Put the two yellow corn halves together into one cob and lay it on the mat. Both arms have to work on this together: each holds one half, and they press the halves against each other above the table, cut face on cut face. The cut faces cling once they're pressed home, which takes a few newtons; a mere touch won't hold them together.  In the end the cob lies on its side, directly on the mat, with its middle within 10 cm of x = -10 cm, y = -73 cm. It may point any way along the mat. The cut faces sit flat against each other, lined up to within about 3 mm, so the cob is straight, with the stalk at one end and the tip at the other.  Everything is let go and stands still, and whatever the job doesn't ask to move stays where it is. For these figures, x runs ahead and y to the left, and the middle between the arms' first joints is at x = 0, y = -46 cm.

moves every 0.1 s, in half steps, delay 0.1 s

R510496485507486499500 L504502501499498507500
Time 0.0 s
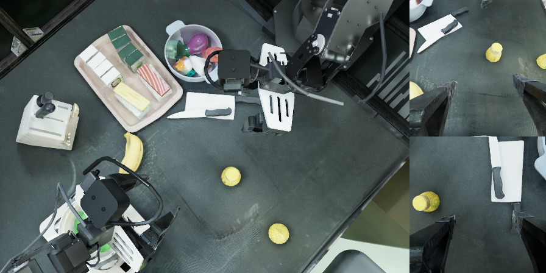C576 R521655299457590489503513599067 L488646260566553553570482431067

R517492469514472500500 L508502506494498514500
R523484452516462499500 L516498507493496518500
R526482444516460499500 L524494507493498518500
R527482442517460497500 L525496506493500518500
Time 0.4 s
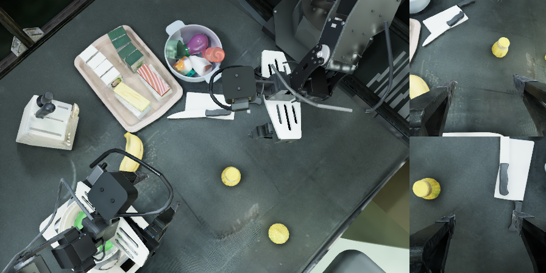C576 R523655296460591492490505599067 L487647262560560553573484434067

R527482442517462497500 L527496507491498517500
R527482439517462497500 L528496509491498517500
R527482439517462497500 L528494509491498517500
R529482438516462496500 L528494509491500517500
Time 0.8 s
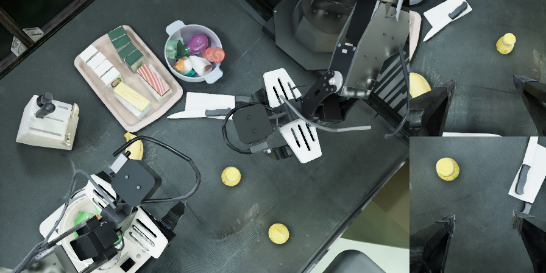C576 R528654288463593494466492594067 L490649263551570550577490436067

R529484438516462496500 L528496509491500517500
R529484438514462494500 L530498510490498515500
R530484437514462494500 L532496510490498515500
R527486437514462494500 L534496509490500515500
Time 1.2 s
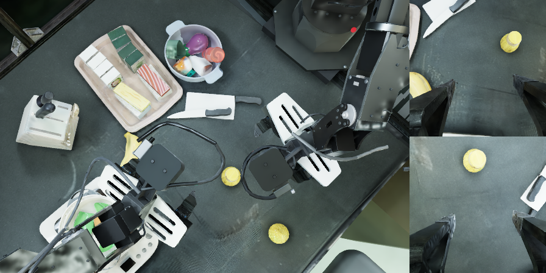C576 R533652278468595498441481579067 L493651266540579546579495439067

R529486438516462493500 L534496509489500514500
R527488437514462492500 L535496510489500514500
R527488437514462492500 L535496510489500514500
R527488437514462489500 L538496507489500514500
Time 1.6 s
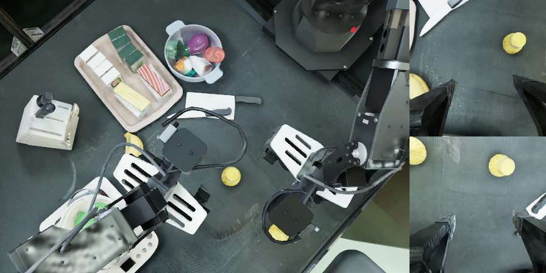C576 R536652269472596503423476559067 L496653268530587540581498442067

R526488438514464489500 L538494507489500514500
R523490441514464489500 L540494509489500511500
R522492442513464487500 L541494507489502511500
R519494442511464486500 L542494506486502511500
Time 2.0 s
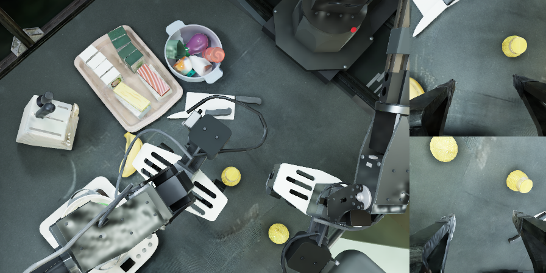C576 R540653260478597509410476536067 L501655270521592532582501443067

R517494444513464485500 L544492505486502511500
R513498448511464483500 L545492503486504511500
R510498451510466482500 L547492502486504511500
R503500458510468482500 L548492500486506508500
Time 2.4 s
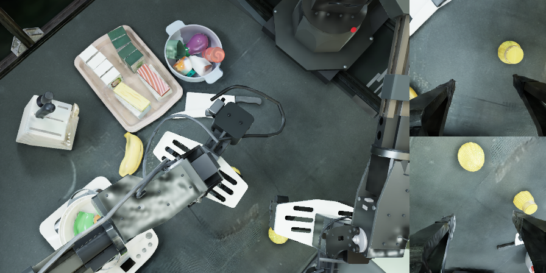C576 R542655253484597516402483510067 L506658272512597523583503444067

R497498463509474483500 L547488499489506506500
R497494469504480487500 L540486497491506503500
R500490475500486489500 L537482495493506501500
R499490479499488490500 L533480493494504500500
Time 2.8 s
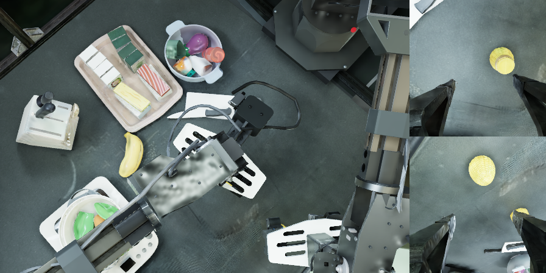C576 R542658249490597521401491493067 L511660273507599515582503442067

R499488482497490491500 L530478493496504499500
R499486482499492493500 L527478493
R499484482497494494500 L527478493499506499500
R500486483497494494500 L525478495499506499500
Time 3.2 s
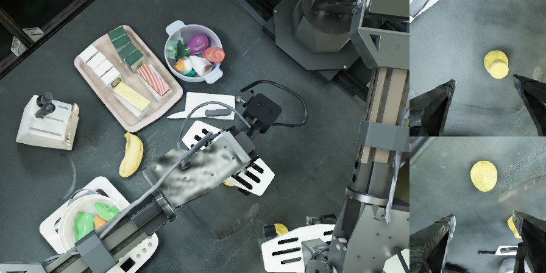C576 R541659247493597523401497486067 L513661273505599510581502442067

R500486483497494494500 L527478493499506499500
R500486483497494494500 L524476493500506497500
R502482484494498497500 L518474493501504496500
R501480487493500499500 L516474493503504494500
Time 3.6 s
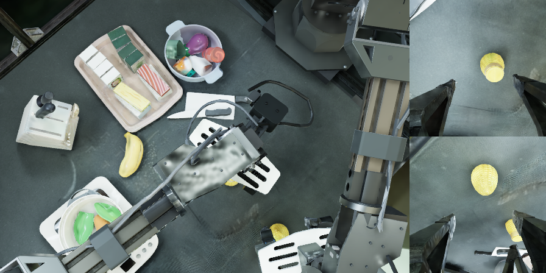C576 R541660246495597526402500481067 L516662273503600508581502441067

R503478489493500499500 L514474494504504496500
R503480489493500499500 L513474496504504496500
R503480489493500499500 L513474493
R501480490494500500500 L513474496
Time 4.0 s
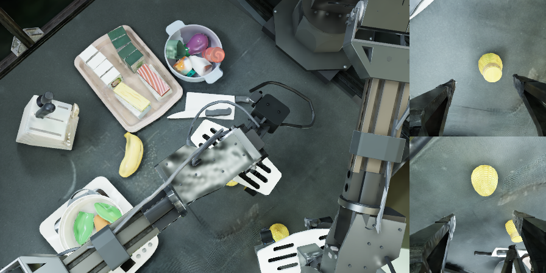C576 R541660246496597526402501481067 L516662272504600508580502440067

R501482493 L507476499
R501486496 L504478501
R501488496 L503484503
R500492497 L501494501
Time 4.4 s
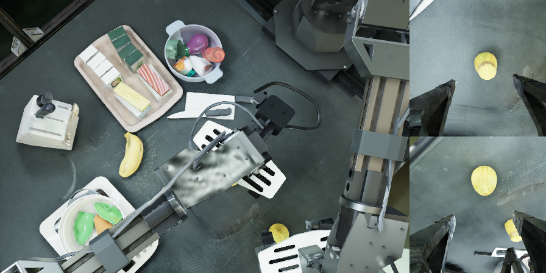C576 R541659245496597524402501481067 L518659272505599509580501439067

hold
hold
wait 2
R499526493499500501491 L501522493500500500492
R497548489499500501491 L501540487500500500492
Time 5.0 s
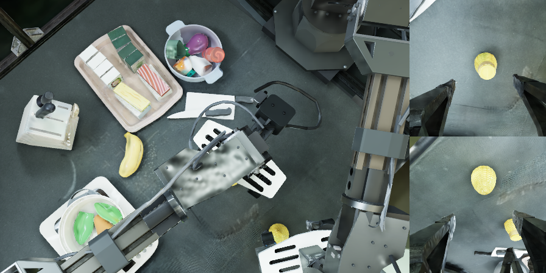C576 R541658245496597523402501481065 L518659272506599509579501439065

R497560489501500501495 L500550483499500501495
R500568500506500500500 L497552486
R501560504506502500500 L496546493
R501554507506502500500 L496542496
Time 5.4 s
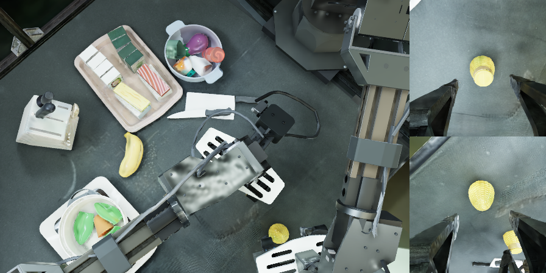C576 R540664242496598520402500481059 L519665270507599510579501438059

R501550510507502499500 L494540497
R501546513507502499500 L493542496
R503542514507500499500 L492542494496496504500
R503538514507502499500 L490540496496496504500
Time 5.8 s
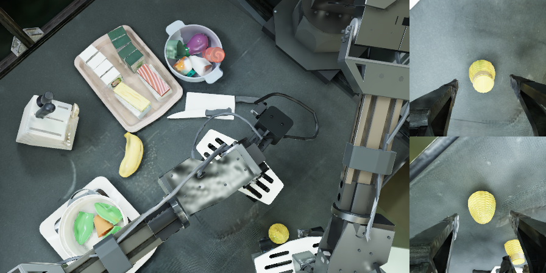C576 R540668241496598520402500481059 L519667271508599511579500438059

R501538516507502499500 L490542496496498504500
R500538514508502500500 L489544494494498506500
R501538516508502500500 L489544494494498506500
R503534514507502499500 L489542494494498506500
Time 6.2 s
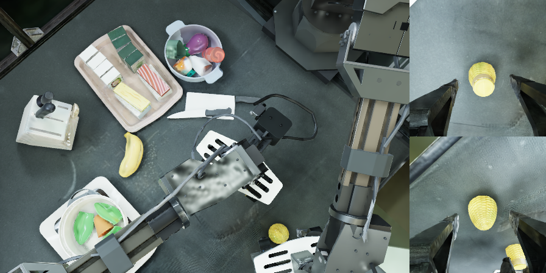C576 R540671241496598520402500481059 L519669271508599511579500439059

R503530514506500500500 L490536496496498504500
R501526516506500500500 L489534494496498504500
R503524514507500499500 L490532496496498504500
R501522513507502499500 L490528496496498504500
